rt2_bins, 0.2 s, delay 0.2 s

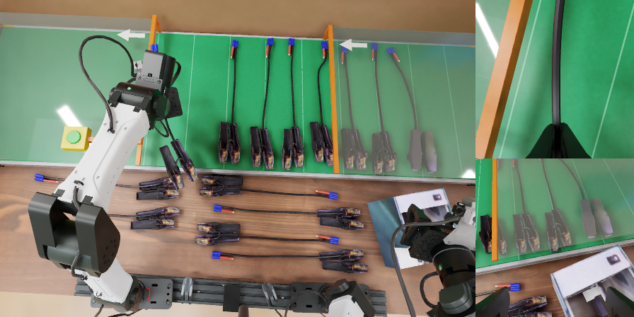R 193 -370 281, 75 -16 -64, -21 -98 0, 67. L 464 193 128, 38 13 -92, 26 -96 -3, 6. Camera 145 3 858, 25 -1 -97, 3 -100 2

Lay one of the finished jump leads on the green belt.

0 128 128 128 128 128 128 76 148 117 119 127 134 110 255
